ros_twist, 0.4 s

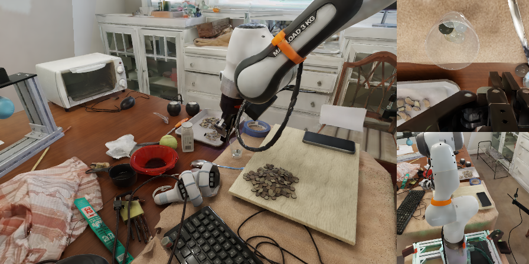R 649 -57 98, 17 -6 -98, 9 99 -5, 8. Camera 382 535 501, 46 -73 -51, -85 -53 0

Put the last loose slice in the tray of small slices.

twist: {linear: {x: 0.114, y: -0.093, z: 0.000}, angular: {x: -0.02, y: -0.07, z: 0.02}}
gripper: {position: 0.000}
